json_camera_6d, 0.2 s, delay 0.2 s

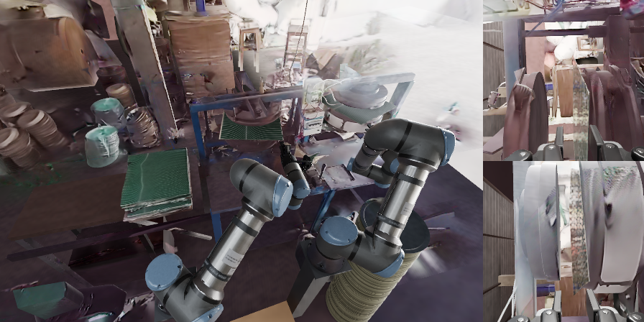R 700 -181 1256, -6 -69 72, 0 73 69, 27. L 213 -82 1202, -14 -68 72, 0 73 69, 28. Camera 1013, 0 -72 -69
{"right": {"position": [0.700, -0.181, 1.256], "rotation": [0.998, -0.043, 0.045, 0.000, 0.726, 0.688], "gripper": 0.027}, "left": {"position": [0.213, -0.082, 1.202], "rotation": [0.989, -0.100, 0.104, 0.001, 0.726, 0.688], "gripper": 0.028}}

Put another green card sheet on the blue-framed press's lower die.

{"done": true}
